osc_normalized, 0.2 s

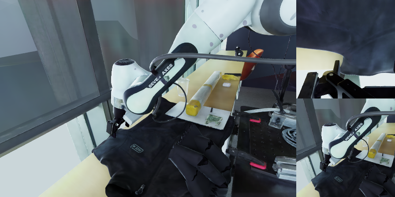R 789 215 33, 27 0 -96, -1 100 -1, 89. Camera 341 578 444, 54 -73 -41, -82 -56 -9

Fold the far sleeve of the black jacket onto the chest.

[0.012, -0.002, -0.035, 0.000, 0.000, 0.000, -0.99]
